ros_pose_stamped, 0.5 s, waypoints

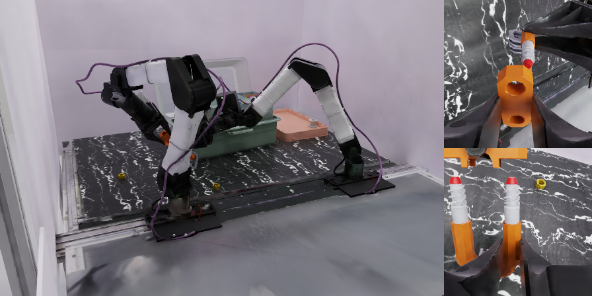R 236 214 121, -1 98 -20, 97 6 24, 17. L 198 287 171, 38 -60 -70, -9 -78 62, 30. Camera -919 553 583, 86 -35 -37, -38 -93 0
right_pose: {position: {x: 0.2360, y: 0.2141, z: 0.1214}, orientation: {x: -0.471, y: -0.615, z: -0.498, w: 0.391}}
right_gripper: {position: 0.0168}
left_pose: {position: {x: 0.1984, y: 0.2870, z: 0.1713}, orientation: {x: 0.923, y: 0.024, z: 0.199, w: 0.330}}
left_gripper: {position: 0.0299}

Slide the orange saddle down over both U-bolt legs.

right_gripper: {position: 0.0000}
left_pose: {position: {x: 0.1984, y: 0.2798, z: 0.1764}, orientation: {x: 0.916, y: 0.016, z: 0.204, w: 0.344}}
left_gripper: {position: 0.0000}
